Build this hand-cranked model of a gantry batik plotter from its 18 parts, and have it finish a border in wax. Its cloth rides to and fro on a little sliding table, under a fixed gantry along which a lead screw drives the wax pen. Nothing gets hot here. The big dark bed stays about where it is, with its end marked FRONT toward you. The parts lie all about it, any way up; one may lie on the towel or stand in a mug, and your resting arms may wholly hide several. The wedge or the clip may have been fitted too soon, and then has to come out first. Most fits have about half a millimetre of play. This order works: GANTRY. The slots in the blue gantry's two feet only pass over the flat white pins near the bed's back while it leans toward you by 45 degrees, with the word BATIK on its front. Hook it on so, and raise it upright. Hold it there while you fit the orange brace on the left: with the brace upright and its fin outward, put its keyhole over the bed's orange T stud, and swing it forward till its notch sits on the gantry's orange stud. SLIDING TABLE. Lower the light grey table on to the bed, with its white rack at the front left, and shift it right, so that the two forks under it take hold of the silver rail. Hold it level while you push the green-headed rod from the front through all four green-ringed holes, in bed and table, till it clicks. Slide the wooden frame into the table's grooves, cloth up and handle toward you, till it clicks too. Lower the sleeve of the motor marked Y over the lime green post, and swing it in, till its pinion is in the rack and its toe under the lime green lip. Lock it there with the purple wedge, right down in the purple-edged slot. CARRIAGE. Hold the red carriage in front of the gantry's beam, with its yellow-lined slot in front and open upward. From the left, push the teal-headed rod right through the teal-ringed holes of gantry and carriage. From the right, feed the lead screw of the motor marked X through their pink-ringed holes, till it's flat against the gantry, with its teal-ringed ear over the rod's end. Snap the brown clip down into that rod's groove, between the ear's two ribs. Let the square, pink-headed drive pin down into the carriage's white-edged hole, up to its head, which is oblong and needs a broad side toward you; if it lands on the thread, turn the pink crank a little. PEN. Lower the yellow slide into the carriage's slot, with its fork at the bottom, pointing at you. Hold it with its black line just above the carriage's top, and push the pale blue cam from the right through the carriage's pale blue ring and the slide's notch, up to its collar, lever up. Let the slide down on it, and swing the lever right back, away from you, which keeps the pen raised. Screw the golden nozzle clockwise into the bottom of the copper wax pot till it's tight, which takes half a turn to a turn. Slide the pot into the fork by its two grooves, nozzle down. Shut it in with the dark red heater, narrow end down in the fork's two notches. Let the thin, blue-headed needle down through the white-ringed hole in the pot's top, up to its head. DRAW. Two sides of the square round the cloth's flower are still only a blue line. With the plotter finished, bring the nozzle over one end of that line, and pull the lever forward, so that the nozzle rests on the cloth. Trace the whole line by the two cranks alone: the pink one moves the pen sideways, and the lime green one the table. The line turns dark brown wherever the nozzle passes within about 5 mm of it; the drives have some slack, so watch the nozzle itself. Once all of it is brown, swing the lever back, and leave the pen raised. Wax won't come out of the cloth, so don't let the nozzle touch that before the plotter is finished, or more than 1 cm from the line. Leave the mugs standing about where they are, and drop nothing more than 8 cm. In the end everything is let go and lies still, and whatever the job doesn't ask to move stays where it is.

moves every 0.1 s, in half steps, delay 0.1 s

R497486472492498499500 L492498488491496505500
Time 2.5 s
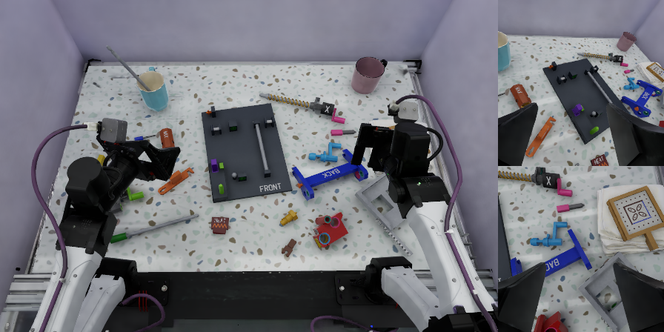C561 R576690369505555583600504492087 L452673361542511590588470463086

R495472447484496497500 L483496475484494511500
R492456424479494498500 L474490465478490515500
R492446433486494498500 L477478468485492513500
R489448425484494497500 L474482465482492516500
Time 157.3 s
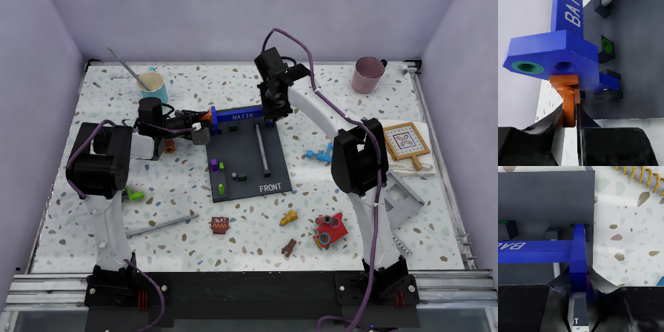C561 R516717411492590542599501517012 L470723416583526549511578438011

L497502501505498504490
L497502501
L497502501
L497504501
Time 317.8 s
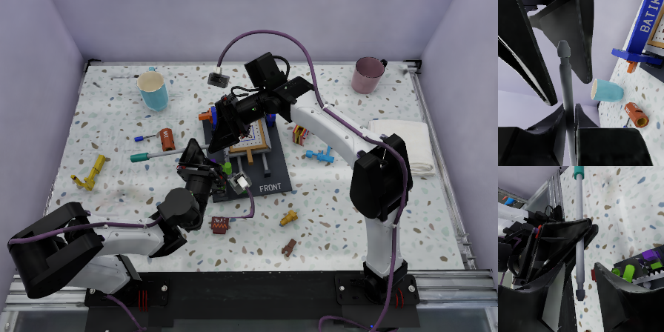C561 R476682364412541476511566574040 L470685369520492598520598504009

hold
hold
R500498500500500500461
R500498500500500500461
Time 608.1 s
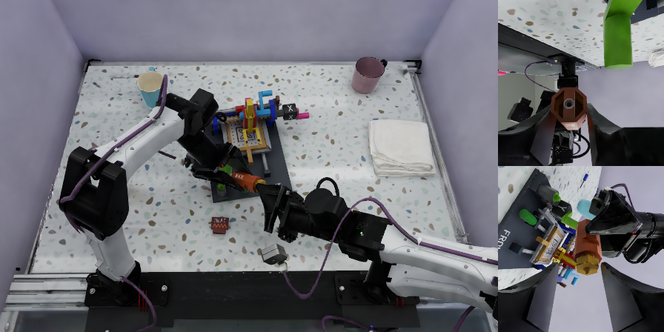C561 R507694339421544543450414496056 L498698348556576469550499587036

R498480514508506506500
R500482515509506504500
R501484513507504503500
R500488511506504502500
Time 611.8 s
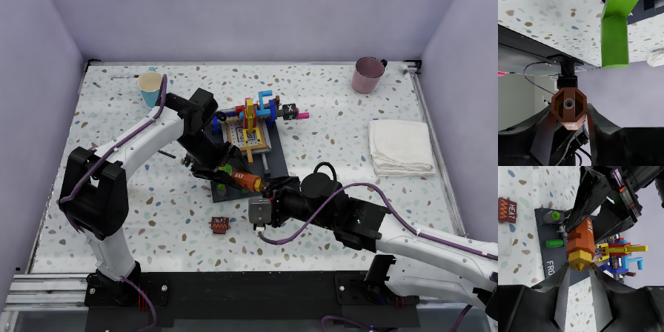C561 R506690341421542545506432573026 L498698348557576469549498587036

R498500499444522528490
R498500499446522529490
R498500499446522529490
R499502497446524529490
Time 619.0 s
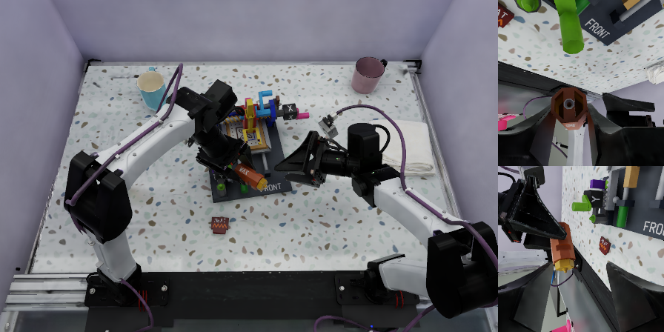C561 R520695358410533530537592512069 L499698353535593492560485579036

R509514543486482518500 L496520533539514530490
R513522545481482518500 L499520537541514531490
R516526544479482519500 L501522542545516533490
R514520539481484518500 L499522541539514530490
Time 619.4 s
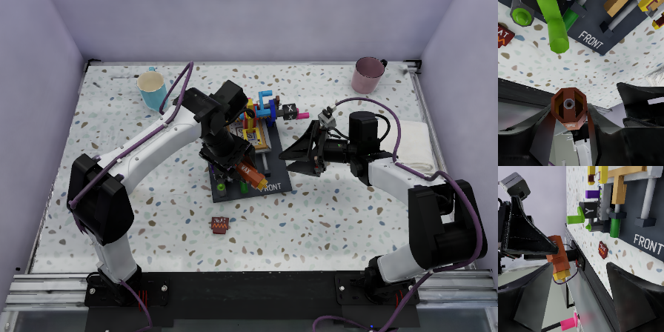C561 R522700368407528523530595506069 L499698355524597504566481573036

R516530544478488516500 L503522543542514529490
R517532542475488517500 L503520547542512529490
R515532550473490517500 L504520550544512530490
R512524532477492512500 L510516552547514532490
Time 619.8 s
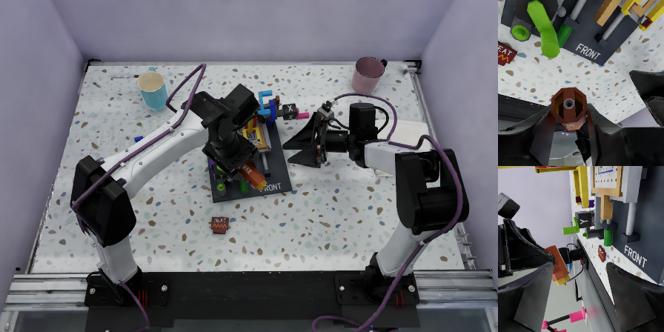C561 R525706378405525518525597498069 L500699356514598516572479566036

R507510505483492510500 L510514557553516534490
R502496486488492508500 L505524554557518540490
R500494485489494506500 L499530552557518544490
R500496485489494506500 L498528556559516545490
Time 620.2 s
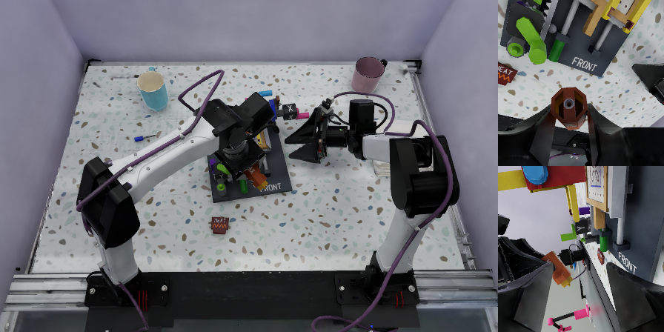C561 R526708381404523516523597496069 L502699359504594533580477555036

R502498486487496505500 L495528557559516545490
R501498487489496504500 L498524560561516546490
R501500492490498502500 L501516562563516545490
R500500496493500501500 L504510561564514543490
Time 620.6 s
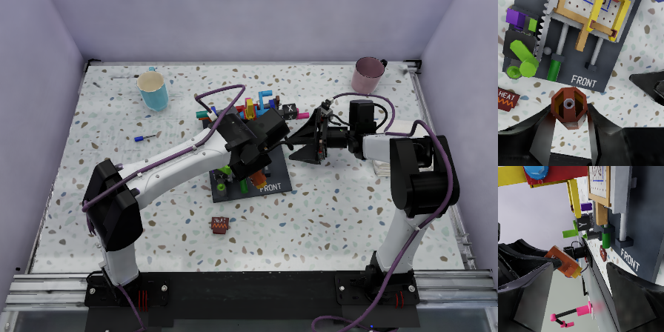C561 R526707379403522514521598494069 L503702362494585552588480543036

L505508559564514543490
L505504559567514542490
L507500560567514542490
L508496556567512542490
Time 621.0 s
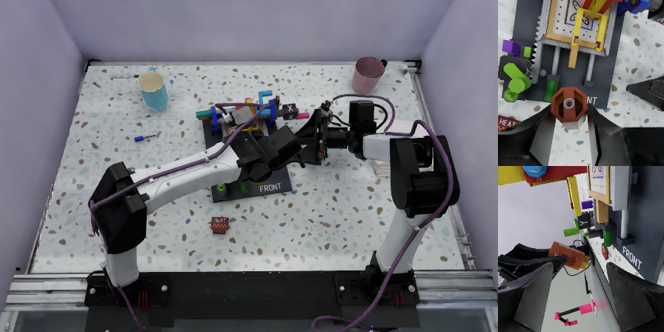C561 R526707379403522513521597492069 L504704365488570570594485530036

L511490555568512540490
L511490550566510540490
L506490546564508539490
L507488540557506534490
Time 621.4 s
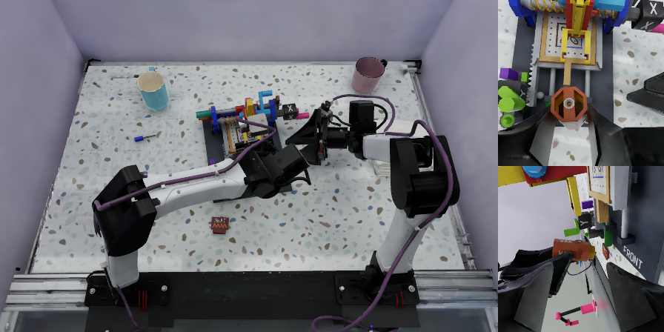C561 R526707379403522513521597491069 L506705369487552585598495518036

L505488535553504529490
L497492536542500523490
L490496539534494517490
L485496539528490512490
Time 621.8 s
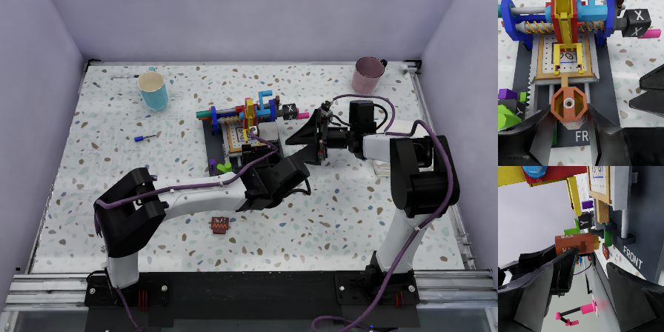C561 R526707379403522513521598492069 L507706373490537592599502510036

L482498536524488510490
L476500529519488511490
R501504498 L475498526518488508490
R501504498 L478494525515488505490
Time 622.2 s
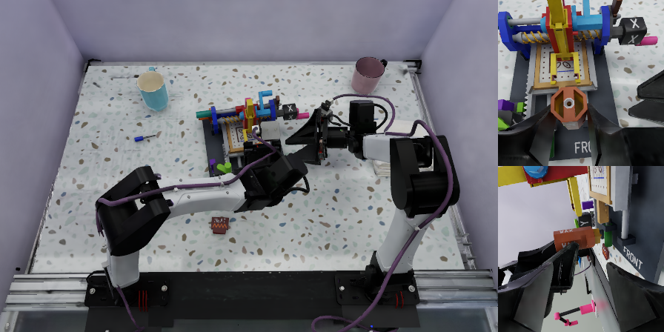C561 R526707379403521513521598492069 L507706375490535593599503510036

R501504498 L480490526516488503490
R502506496 L482488527514488502490
R502506496 L486490522513488501490
R502506496 L487494516512488503490
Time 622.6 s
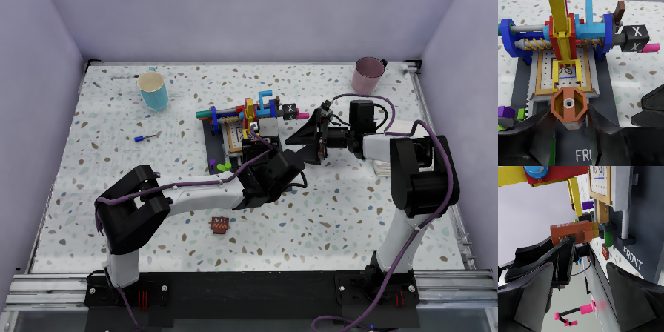C561 R526707379403521513521598492069 L506705378489533594599502512036

R501504498 L488494512512490503490
L491494511512490503490
L492494509512490503490
L492496509512490503490
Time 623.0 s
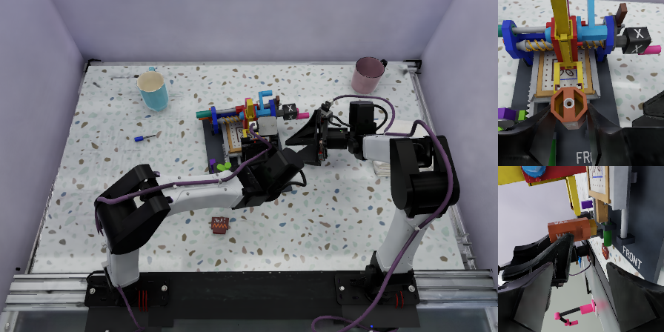C561 R526707379403522513521598492069 L506705378489533594599501512036

L490496509512490503490
L488496508510492502490
L489496504507492503490
L491498500504494502490
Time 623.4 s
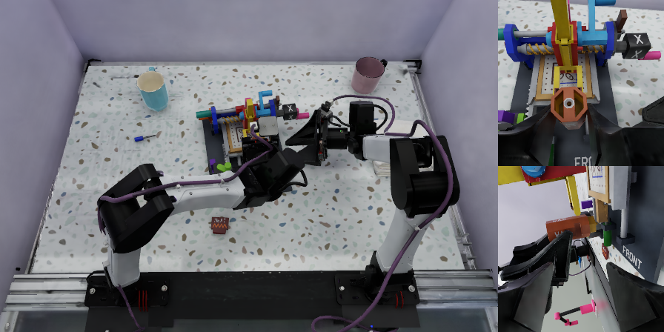C561 R526707379403522513521598492069 L506705380486529595599501515036

L492502499
L496502498
L499504497
L499504497
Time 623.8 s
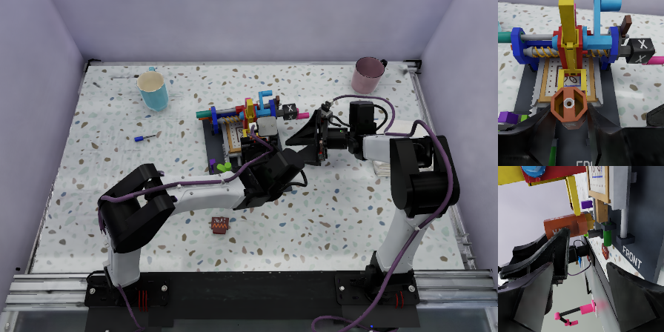C561 R526707379403522513521597492069 L505704380484527595599502517036

L499504497
L499504497
hold
hold
hold
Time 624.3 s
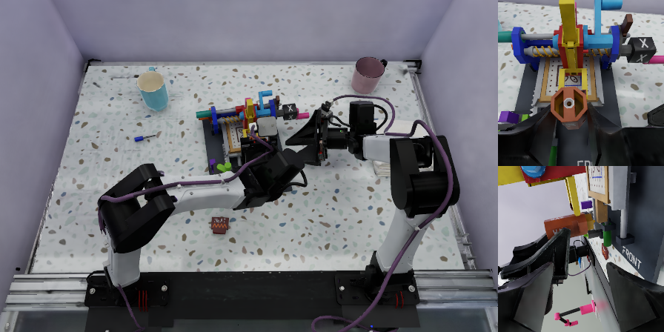C561 R526707379403522514521597492069 L505705380483528595599502517036

hold
hold
hold
L504504502502504501490
L504510502504506502490
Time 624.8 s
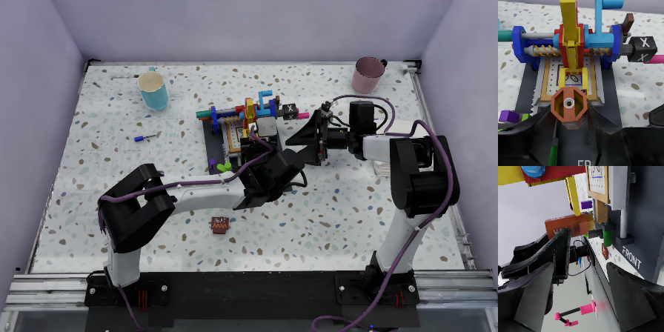C561 R526707379403522514521597492069 L504705379483528595599502517036

L504508506504506502490
L506500511504506500490
L507496514502506501490
L504498517
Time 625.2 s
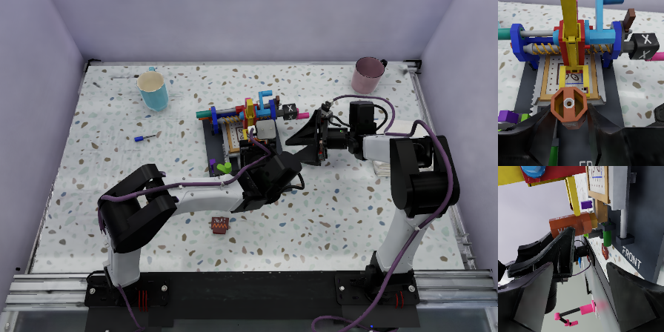C561 R526707379403522514521597492069 L504707380485527595599503515036

L507490523503504499490
L511486524503504497490
L513482525504504495490
L517478527504504495490
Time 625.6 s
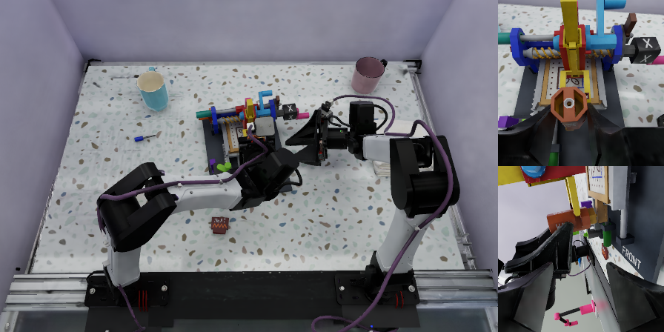C561 R526707379403522514521597492069 L503706382485526595599502515036

L515484522503504497490
L510490517
L506494511502502501490
L505498509
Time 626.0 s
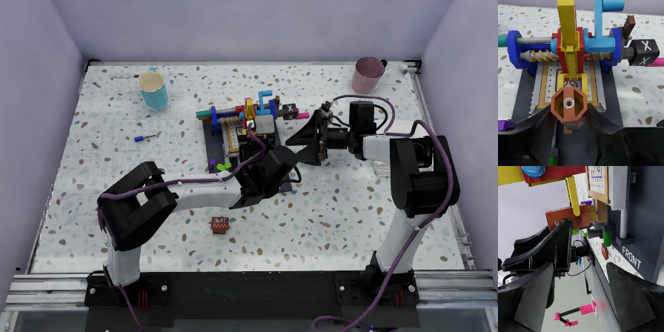C561 R526707379403522514521597492069 L504706383486526595599502514036

L503498508
L503498508
L503498508
L503498508
L503498508
L503498508
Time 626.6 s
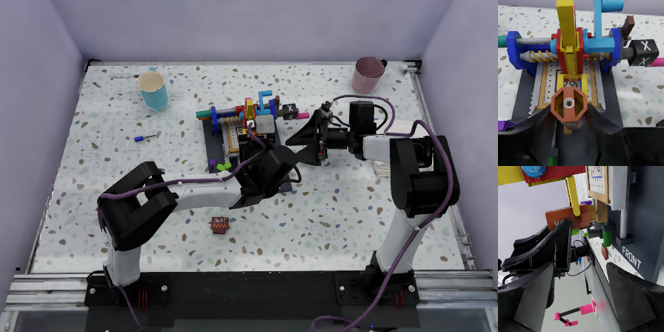C561 R526707379403522514521597492069 L504706383486526595599502514036

L501498507
L499498506
L499498506
L499498506
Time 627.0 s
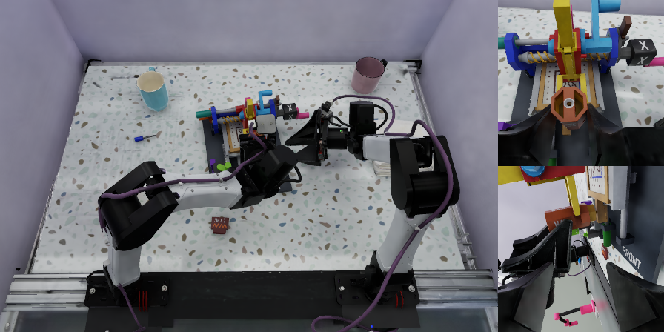C561 R526707379403522514521597492069 L504706384486526596599502514036

hold
L504498495
L505498493
L505498493
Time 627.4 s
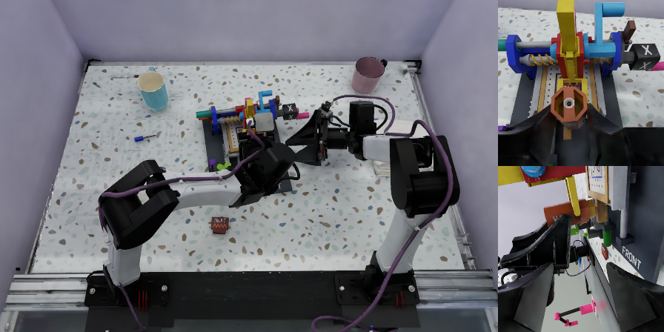C561 R526707379403522514521597492069 L504706385486525596599502514036

L503490497500506500490
L501482503502510496490
L498482506502510496490
L496482505502512496490
L498478514502510494490
L505476524503508493490
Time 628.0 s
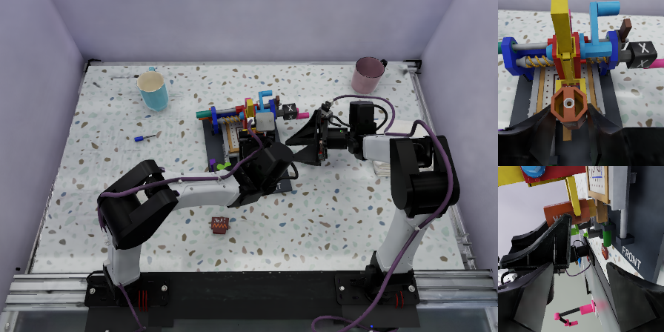C561 R526707379403522514521597492069 L504706386490526596599503510036

L506476527503506493490
L506476527505504493490
L507476525505504493490
L507476525505502493490
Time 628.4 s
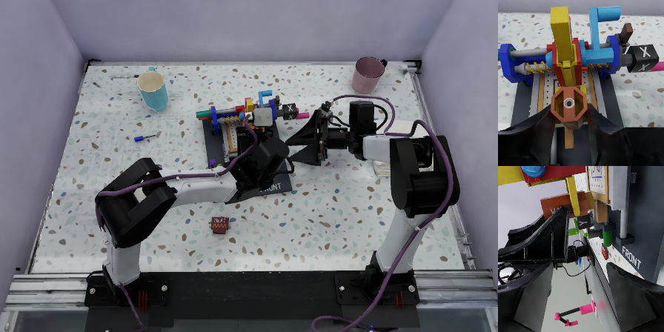C561 R526707379403522514521597492069 L503705388491526596600503508036

L506478527505502493490
L505478528505500493490
L505478528506500492490
L505478528506500492490
